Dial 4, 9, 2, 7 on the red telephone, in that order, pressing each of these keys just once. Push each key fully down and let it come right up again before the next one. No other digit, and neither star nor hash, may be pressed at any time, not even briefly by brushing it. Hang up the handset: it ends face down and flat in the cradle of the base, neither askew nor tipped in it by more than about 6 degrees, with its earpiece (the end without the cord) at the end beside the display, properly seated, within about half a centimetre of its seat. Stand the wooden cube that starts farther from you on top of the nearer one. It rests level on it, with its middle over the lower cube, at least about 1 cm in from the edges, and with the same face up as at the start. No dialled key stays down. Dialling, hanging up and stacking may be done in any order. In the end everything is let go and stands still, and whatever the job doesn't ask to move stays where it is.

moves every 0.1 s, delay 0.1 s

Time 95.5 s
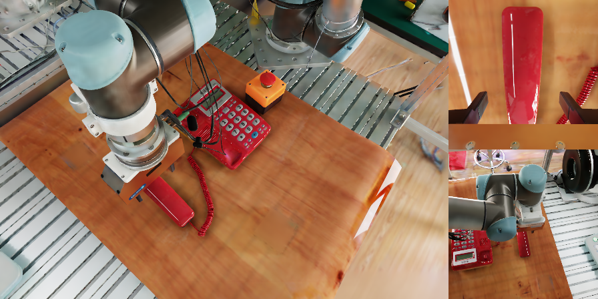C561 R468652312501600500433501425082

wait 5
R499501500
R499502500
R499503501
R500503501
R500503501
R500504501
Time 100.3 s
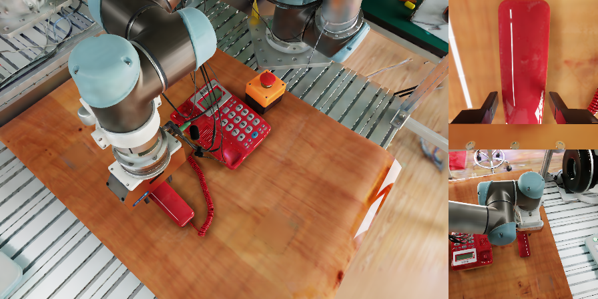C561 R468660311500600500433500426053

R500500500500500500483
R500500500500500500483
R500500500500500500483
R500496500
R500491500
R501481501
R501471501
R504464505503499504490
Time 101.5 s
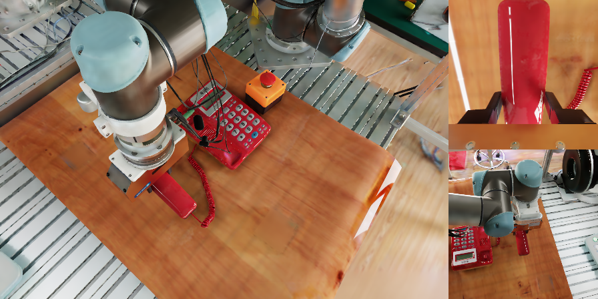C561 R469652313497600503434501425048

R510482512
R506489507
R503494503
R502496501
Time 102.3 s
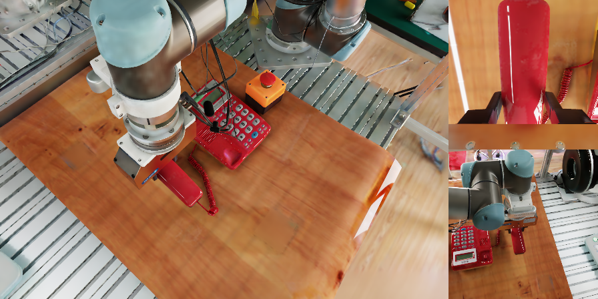C561 R472645317494600505435500424048

hold
R506499508501499500490
R523497528502499502490
R544497554504498503490
R562499578505498505490
R569503588505498506490
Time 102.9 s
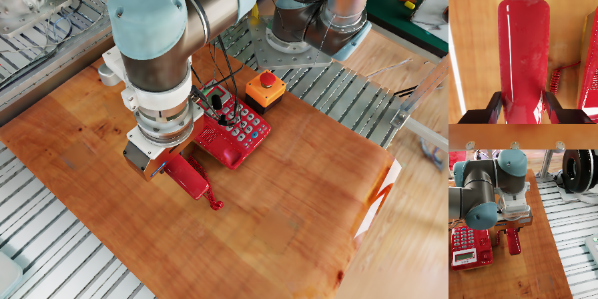C561 R477644323493600507435500424048

R561506580504498505490
R544506558503498504490
R527505536502499502490
R514504519
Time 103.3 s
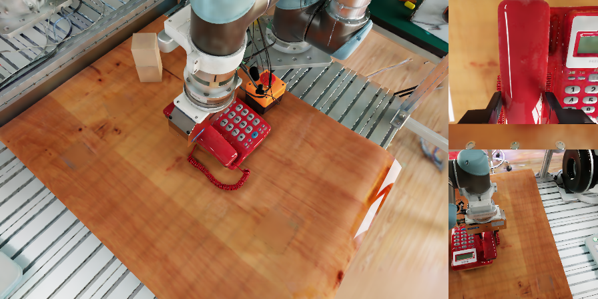C561 R491645342488599510437500423048

R507502509
R503501504
R501500502
hold
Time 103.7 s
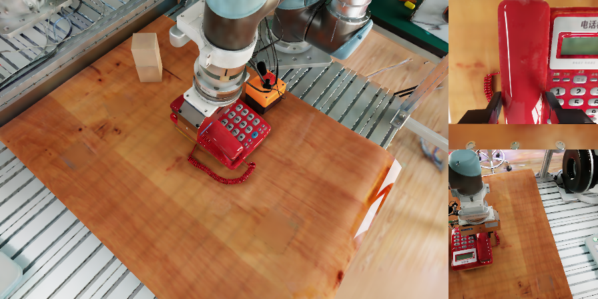C561 R494646345488599511437501422048

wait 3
R500505499
R500509499
R500512499
R500515500
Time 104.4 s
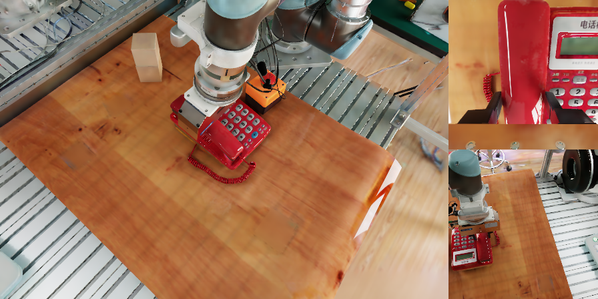C561 R494646345488599511437500422048

R500514500
R500512500
R500510500
R500508500
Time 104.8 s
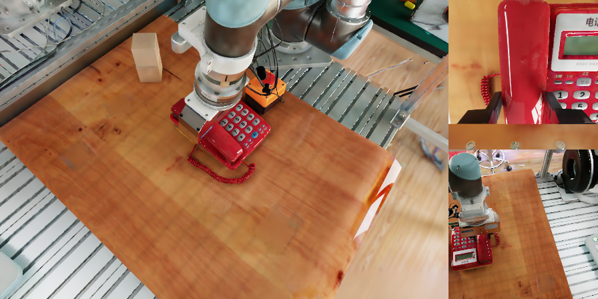C561 R494649345488599511437500422048

R500506500
R500505500
R500503500500500500524
R500502500500500500524
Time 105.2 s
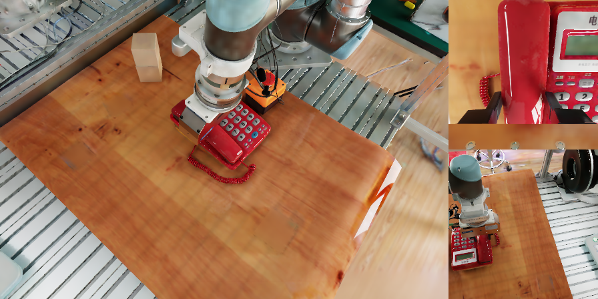C561 R494651345488599511437500422049

R500502500500500500520
hold
hold
hold
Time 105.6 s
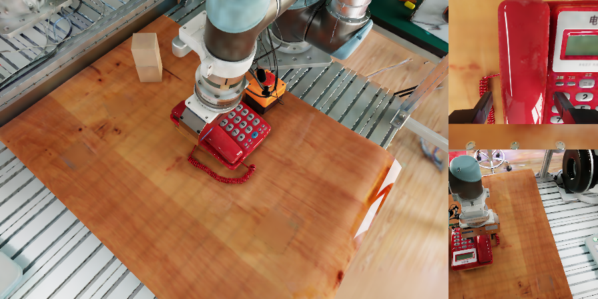C561 R494651345488599511437500422070

hold
R500495500
R500489500
R500476500500500500530
R499463499499500501530
R503455503499500501520
R506451508
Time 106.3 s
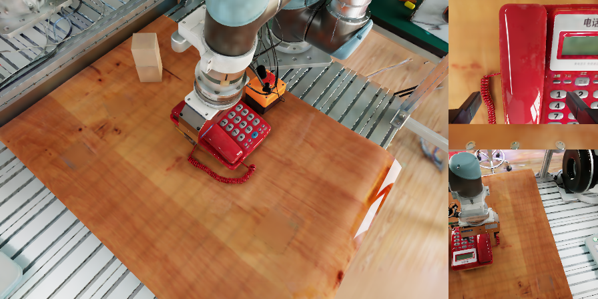C561 R494647346488599511437501422098

R511451514
R515453519
R519455523
R521457526
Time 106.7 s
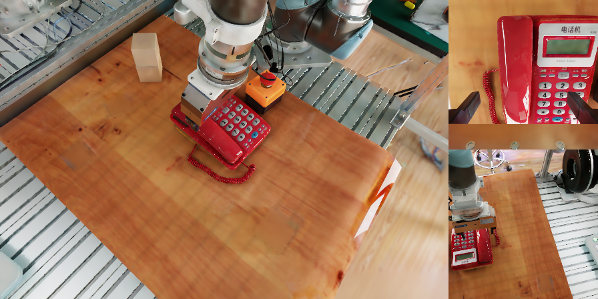C561 R496636348487599510437500422100

R522459529
R523460530
R518470523
R512479516
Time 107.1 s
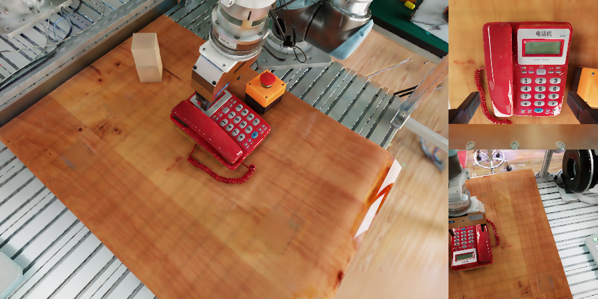C561 R502627355487599510437500422100

R507487509
R504492505
R502495502
R501497501
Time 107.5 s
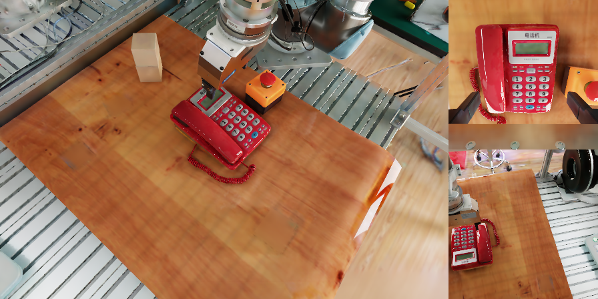C561 R504623358487599510437500422100

R500498500
hold
hold
hold
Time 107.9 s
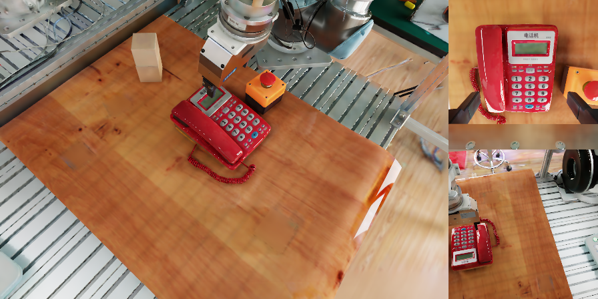C561 R504622358487599510437500422100

hold
hold
hold
hold
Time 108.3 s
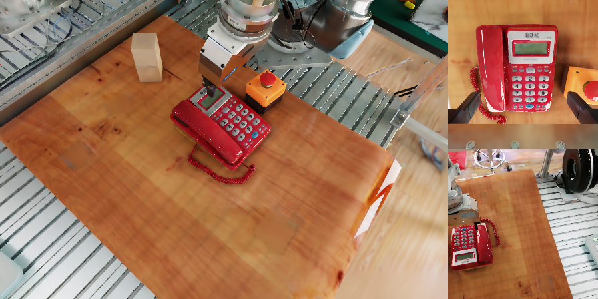C561 R504622358487599510437500422100

hold
hold
hold
hold
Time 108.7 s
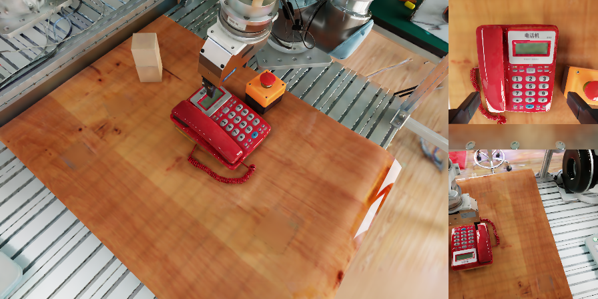C561 R504622358487599510437500422100

hold
hold
hold
hold
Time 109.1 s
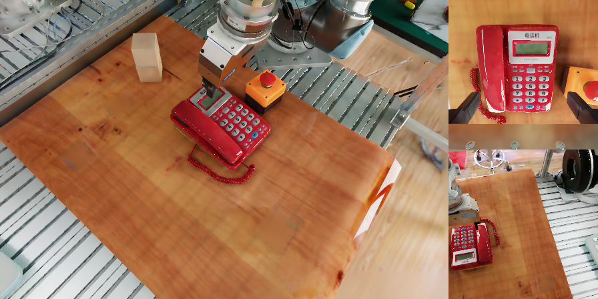C561 R504622358487599510437500422100

done
